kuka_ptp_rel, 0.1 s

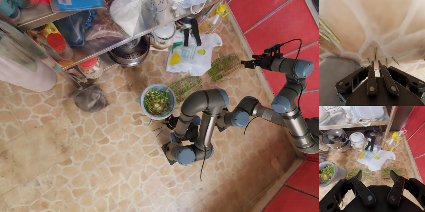R joints -73 -53 -111 -76 81 15, 374 -316 582, 51 0 -86, -2 -100 -1, 88. L joints -111 -143 -162 37 124 -266, 218 187 36, 24 52 -82, -91 42 0, 15. Camera 415 509 1404, -4 -25 -97, -47 -85 24

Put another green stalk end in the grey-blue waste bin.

L: PTP_REL {A1 0.25, A2 -1.93, A3 0.29, A4 1.79, A5 -0.01, A6 0.29}
L: GRIP(18.1)
